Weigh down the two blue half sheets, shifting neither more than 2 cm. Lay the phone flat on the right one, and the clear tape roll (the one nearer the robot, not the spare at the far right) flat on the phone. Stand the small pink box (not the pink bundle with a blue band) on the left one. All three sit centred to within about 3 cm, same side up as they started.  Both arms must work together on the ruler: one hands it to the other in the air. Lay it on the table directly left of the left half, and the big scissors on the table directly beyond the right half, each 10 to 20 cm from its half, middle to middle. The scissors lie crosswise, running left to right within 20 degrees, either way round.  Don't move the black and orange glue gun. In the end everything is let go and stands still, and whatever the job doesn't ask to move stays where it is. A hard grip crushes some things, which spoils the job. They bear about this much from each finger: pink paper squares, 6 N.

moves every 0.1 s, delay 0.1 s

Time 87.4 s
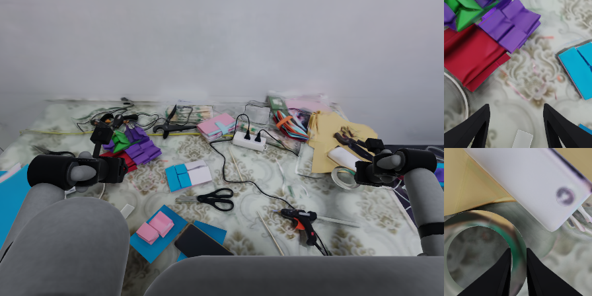C546 R613643363505587550599502488014e593596262 L423629354505576565600500493050e432595243

R467484483498492500490
R467499482498492499490
R466504481498491499490
R477504486498494500490
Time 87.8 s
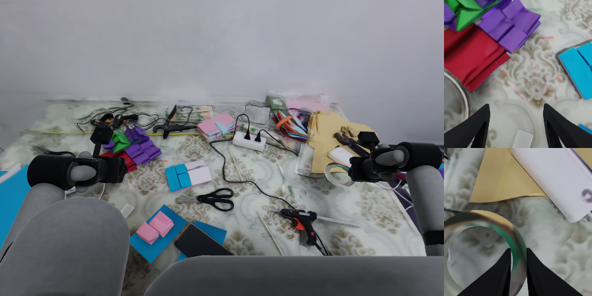C546 R600640359499587550600502499014e593598258 L423629354505576565600500493050e432595243

R480502487499494500490
R473501485499492499490
R464503483499491500490
R476504486498494500490
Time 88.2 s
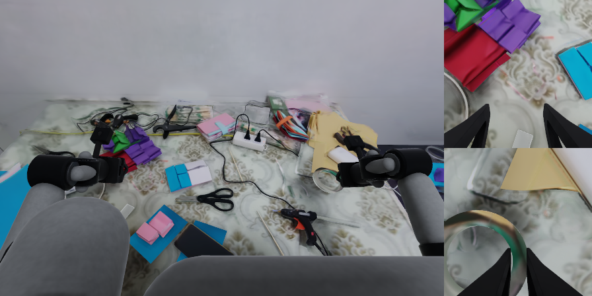C546 R588641354493587549599502510014e593599253 L423629354505576565600500493050e432595243

R479503486498494499490
R472501485499492499490
R464503483499491500490
R479503486499495499490
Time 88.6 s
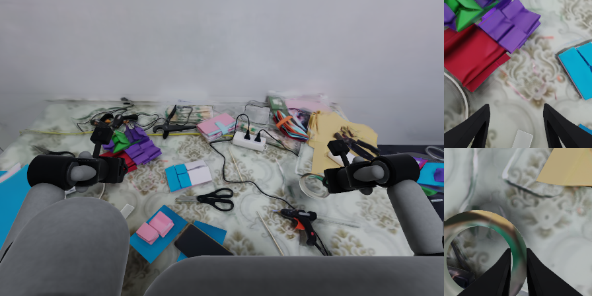C546 R578641350488587549598502520014e593600250 L423629354505576565600500493050e432595243

R480502488499494499490
R474501486499492498490
R466502484499491499490
R480502488499495499490
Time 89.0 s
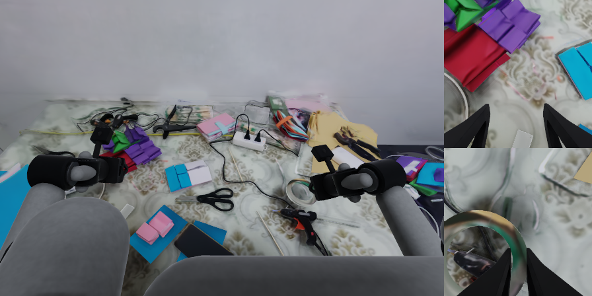C546 R565642345482587546595503531014e593600248 L423629354505576565600500493050e432595243

R482501489499495498490
R475500487500493498490
R466501484500490499490
R482501489500494498490
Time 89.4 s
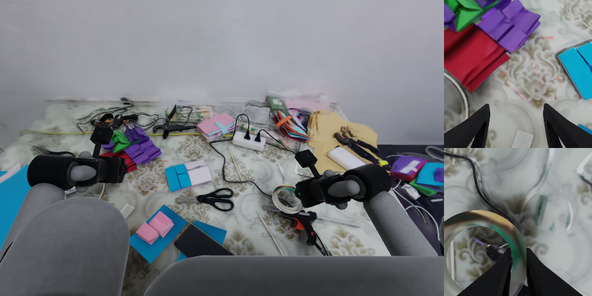C546 R554642340478587544591503541014e592600247 L423629354505576565600500493050e432595243

R481500490500495498490
R475499490501493498490
R465499486500490500490
R482497494501495499490
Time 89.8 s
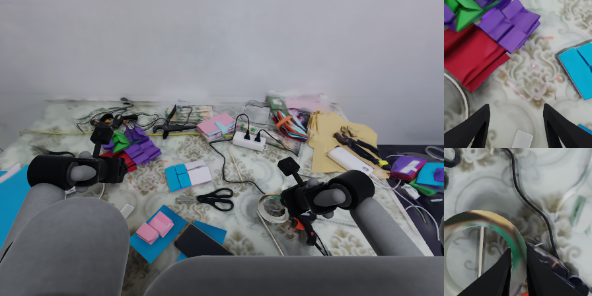C546 R543644335474588540587503549014e592600247 L423629354505576565600500493050e432595243

R482496495502495499490
R474497492502493499490
R465498488501491500490
R481497495501495499490
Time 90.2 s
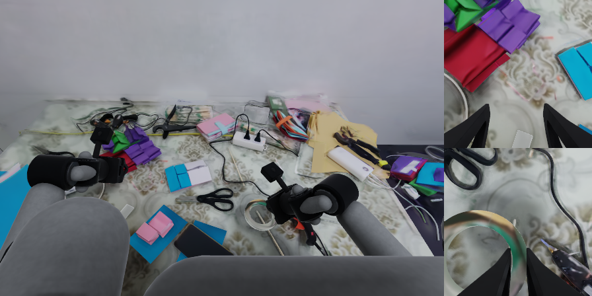C546 R532643330470587538581503558014e592600249 L423629354505576565600500493050e432595243

R482497496501495498490
R476500492501493498490
R466500487500491500490
R482500495501495499490e491503504
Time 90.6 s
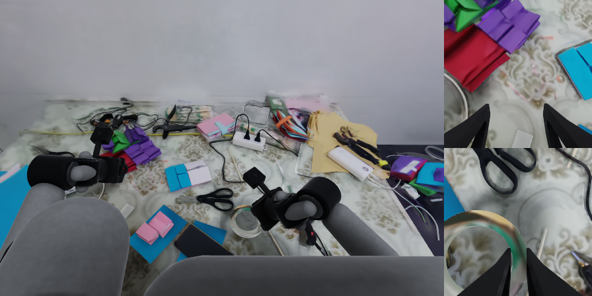C546 R521644326466587535574502567014e589600253 L423629354505576565600500493050e432595243

R481498497502495499490e490503504
R472500490500493500490
R464501483498491500490
R481499494500495499490
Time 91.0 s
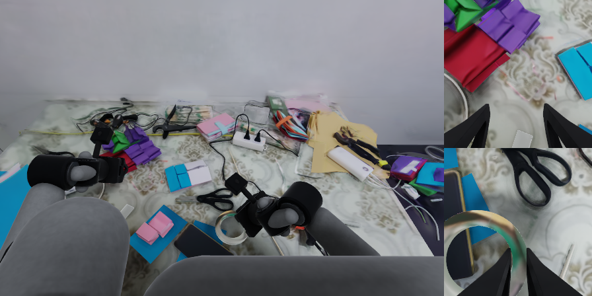C546 R510644322463587532568502573014e586601255 L423629354505576565600500493050e432595243

R480498495501495499490
R474501492501493499490
R466500487500491500490
R480499496501495499490
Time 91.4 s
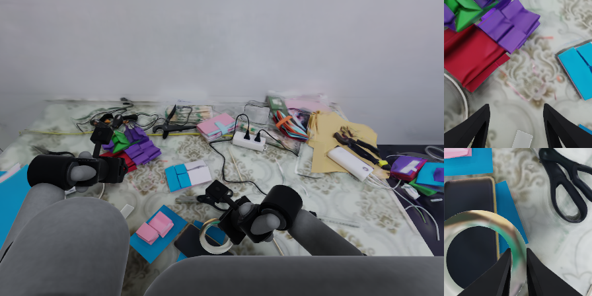C546 R499644317460587527560502580014e582601259 L423629354505576565600500493050e432595243

R483506498501496499490
R484516496500496499490e490502501
R483516493500495500490e490503499
R489514495
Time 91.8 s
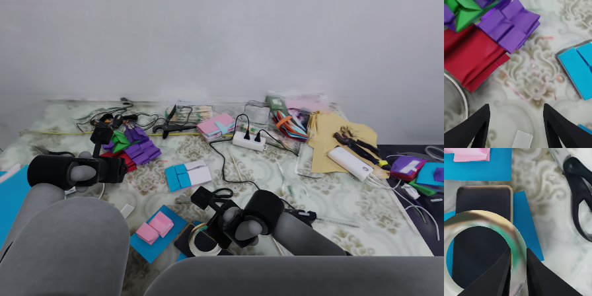C546 R492649316459587527554500584014e578602261 L423629354505576565600500493050e432595243

R496515496
R501515498
R501512498
R501510497
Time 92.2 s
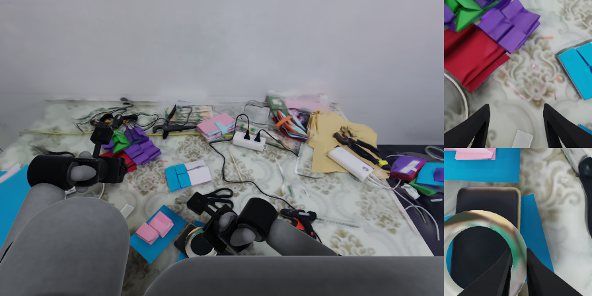C546 R492653316458587527554500584014e578602261 L423629354505576565600500493050e432595243

R501508497
R501508498
R501508498e496503493
R501509498e496503493
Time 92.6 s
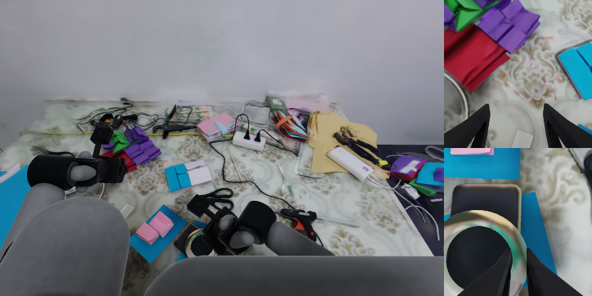C546 R492656316459587527554500584014e577602260 L423629354505576565600500493050e432595243

R500507496
R500503499
hold
hold
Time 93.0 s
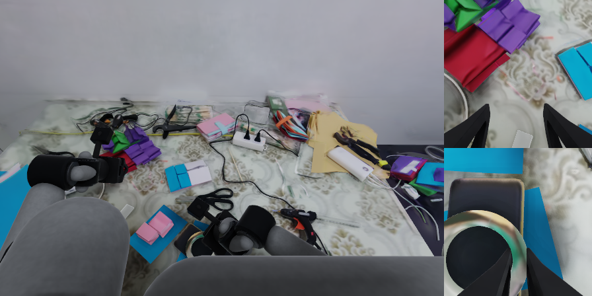C546 R492658315459587526554500584014e577603259 L423629354505576565600500493050e432595243

hold
R501501499499501500522
R500500499500501500522
R500500499500500500518
hold
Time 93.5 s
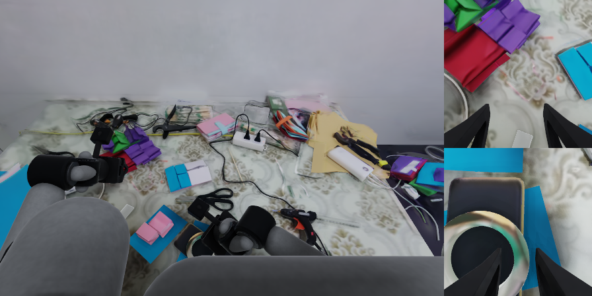C546 R492658315458587526554501584034e577603258 L423629354505576565600500493050e432595243

hold
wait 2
R500491501
R500483500
R504467504
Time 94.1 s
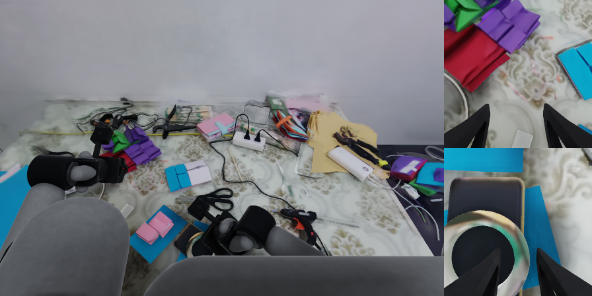C546 R492654315459587526554501584034e578602259 L423629354505576565600500493050e432595243

R508456508501500501500
R519457517503500504500
R532467523503500504500
R531480518502500502500
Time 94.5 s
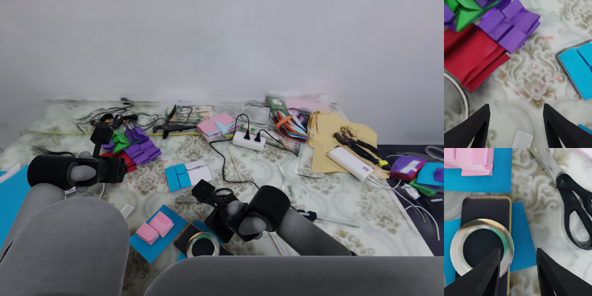C546 R501639323456584530555500583034e582600261 L423629354505576565600500493050e432595243

R517484511
R505492502e512490506
R501496500e508492505
R502497502
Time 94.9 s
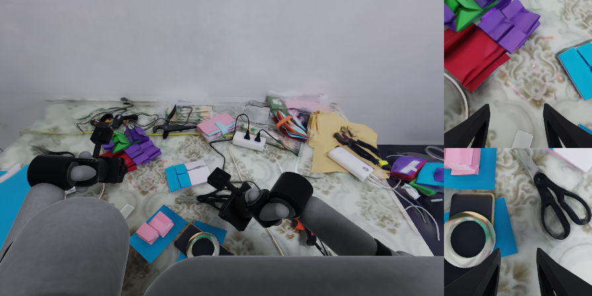C546 R502636324453583529554501584034e588597263 L423629354505576565600500493050e432595243

R502500501
R502500500
hold
hold
hold
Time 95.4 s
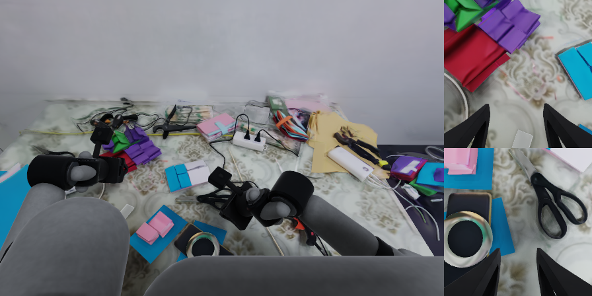C546 R503637324454584529554501584034e588597263 L423629354505576565600500493050e432595243

hold
hold
hold
hold
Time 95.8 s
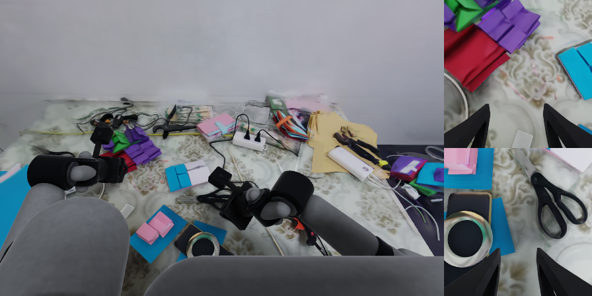C546 R503637324454584529554501584034e588596264 L423629354505576565600500493050e432595243

hold
hold
hold
hold
